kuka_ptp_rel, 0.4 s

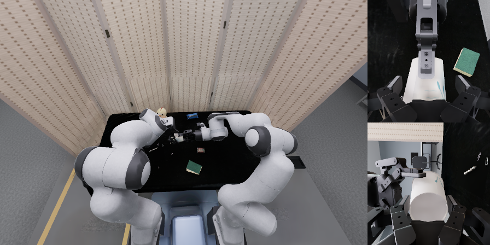R joints -37 30 46 -131 77 116 -104, 472 44 208, -6 99 -13, 1 -13 -99, 59. L joints -16 -3 5 -141 -51 135 67, 467 65 218, 4 -57 -82, -100 -8 1, 85. Camera -120 33 1109, 63 -1 -78, -1 -100 1

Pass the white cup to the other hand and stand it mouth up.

R: PTP_REL {A1 0.00, A2 -0.07, A3 0.00, A4 0.00, A5 0.00, A6 0.00, A7 0.00}
R: GRIP(58.8)
L: PTP_REL {A1 -0.06, A2 -0.05, A3 0.09, A4 -0.06, A5 0.01, A6 0.02, A7 0.01}
L: GRIP(83.1)
